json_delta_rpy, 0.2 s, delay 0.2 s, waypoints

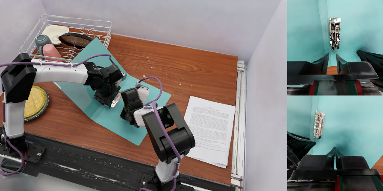R 271 -67 19, 57 35 -75, 5 -92 -39, 0. L 292 33 34, 31 -5 -95, -28 -96 -4, 26. Camera -241 -282 945, 56 15 -82, 26 -97 0

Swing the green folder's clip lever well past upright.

{"right": {"position": {"x": -7.5, "y": -7.6, "z": -11.1}, "rotation": {"roll": -2.2, "pitch": 2.2, "yaw": -0.1}}, "left": {"position": {"x": 10.4, "y": -5.2, "z": -12.9}, "rotation": {"roll": -2.1, "pitch": -0.8, "yaw": -0.1}, "grip": 0.29}}
